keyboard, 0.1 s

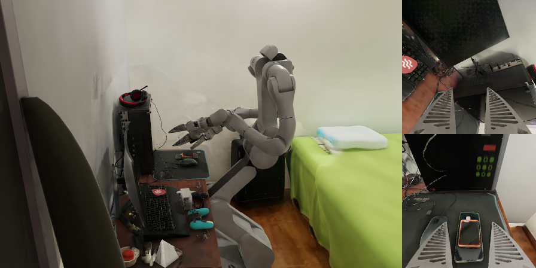R -62 901 2254, -80 60 -5, -8 -3 100, 91. L -157 704 1857, -83 48 28, -31 -81 50, 69. Camera 1007, 0 34 94, 100 0 0

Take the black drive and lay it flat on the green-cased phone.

R> d2 r2 w1 z10
